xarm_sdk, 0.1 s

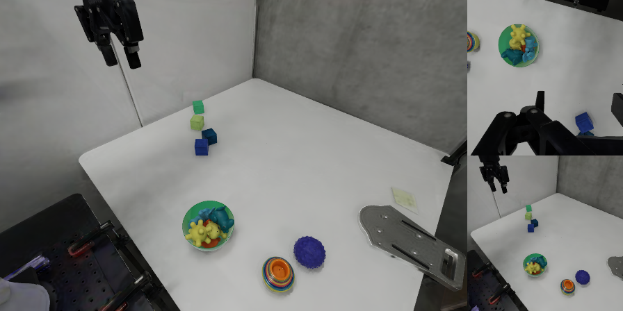R 400 114 491, -5 -16 -99, -23 96 -14, 71. Camera 243 -339 650, 53 49 -69, 69 -72 1
arm.set_servo_cartesian([399.9, 113.6, 490.7, -171.7, -4.8, -167.2])
arm.set_gripper_position(692)

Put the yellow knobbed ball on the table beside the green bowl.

arm.set_servo_cartesian([391.9, 79.2, 457.8, -173.6, -3.6, -166.2])
arm.set_gripper_position(686)
